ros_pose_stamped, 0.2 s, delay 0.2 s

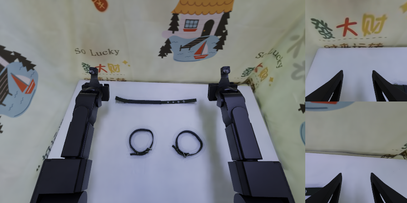R 588 -262 124, 81 -11 -58, -3 -99 15, 49. L 592 269 116, 81 9 -58, 2 -99 -13, 49. Base. Camera 217 23 630, 50 1 -87, 0 -100 -1
right_pose: {position: {x: 0.5883, y: -0.2616, z: 0.1244}, orientation: {x: 0.888, y: 0.018, z: 0.454, w: 0.073}}
right_gripper: {position: 0.0491}
left_pose: {position: {x: 0.5917, y: 0.2686, z: 0.1163}, orientation: {x: -0.890, y: 0.023, z: -0.451, w: 0.063}}
left_gripper: {position: 0.0493}
base: {forward: 0.0000, left: 0.0000, turn_left: 0.000}

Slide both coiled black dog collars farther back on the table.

right_pose: {position: {x: 0.5155, y: -0.2017, z: 0.1021}, orientation: {x: 0.925, y: 0.015, z: 0.376, w: 0.046}}
right_gripper: {position: 0.0380}
left_pose: {position: {x: 0.5213, y: 0.2225, z: 0.0967}, orientation: {x: -0.927, y: 0.029, z: -0.372, w: 0.039}}
left_gripper: {position: 0.0372}
base: {forward: -0.0001, left: 0.0000, turn_left: 0.000}
